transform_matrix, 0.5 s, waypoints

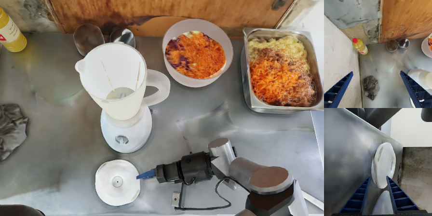R 221 -189 32, -13 86 -49, -7 48 87, 36. L 537 219 506, 57 -8 -82, -14 -99 0, 101. Camera 156 -211 873, 35 -5 -94, -1 -100 5
right matrix: -0.989 -0.068 -0.133 0.221 -0.150 0.483 0.863 -0.189 0.005 0.873 -0.488 0.032; gripper: 0.036
left matrix: 0.810 -0.139 0.570 0.537 -0.113 -0.990 -0.081 0.219 0.576 0.001 -0.817 0.506; gripper: 0.101

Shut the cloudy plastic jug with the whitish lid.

right matrix: -0.996 -0.045 -0.072 0.214 -0.085 0.493 0.866 -0.184 -0.004 0.869 -0.495 0.029; gripper: 0.030
